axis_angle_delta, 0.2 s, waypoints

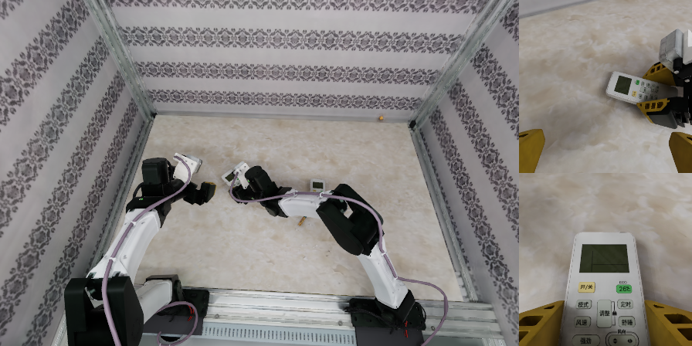R 388 148 30, 54 61 -58, 74 -67 -2, 53. L 332 262 153, 71 -36 -61, -43 -90 2, 92. Camera -88 45 872, 53 3 -85, 5 -100 -1

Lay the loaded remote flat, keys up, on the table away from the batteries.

right position: 0.2 0.1 -1.6; rotation: -0.51 -0.74 0.44 0.9; gripper: 3.8
left position: 0.5 0.3 0.3; rotation: 0.01 -0.97 0.26 1.5; gripper: 9.3
